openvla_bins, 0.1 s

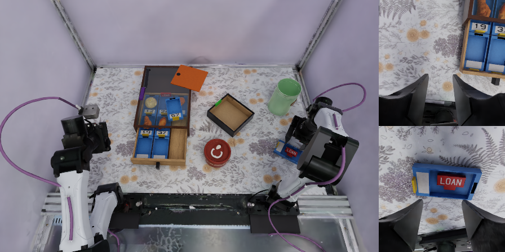R 447 76 973, 4 36 93, 88 43 -20, 62. L -316 55 834, -3 -27 96, 100 -9 1, 38. Camera 966, -2 -49 -87

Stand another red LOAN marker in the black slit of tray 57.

128 128 128 128 128 128 183 128 128 128 128 128 128 112
